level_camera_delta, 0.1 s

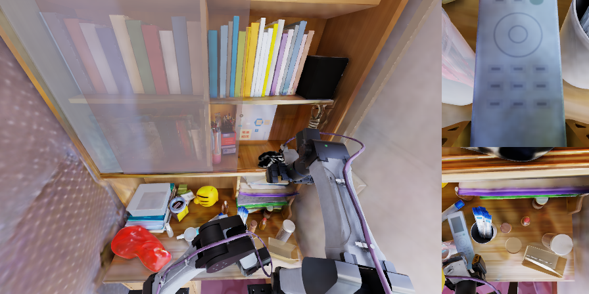R 253 412 385, -3 88 47, 100 2 3, 93. L 76 822 300, -22 74 64, 95 3 30, 51. Camera 896, 1 57 82, 100 -2 0

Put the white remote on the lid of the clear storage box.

R500500500 L505432507510501503458
